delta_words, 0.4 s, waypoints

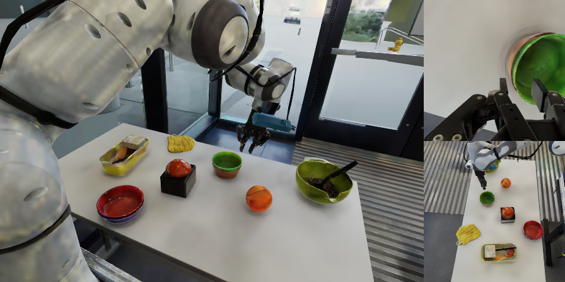R 151 489 784, -24 97 -3, -96 -25 -11, 34. Camera 599, 2 50 86, 100 -3 0

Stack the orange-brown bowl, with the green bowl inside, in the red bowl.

R left 19 down 65 near 3 tipaway 0 close 1
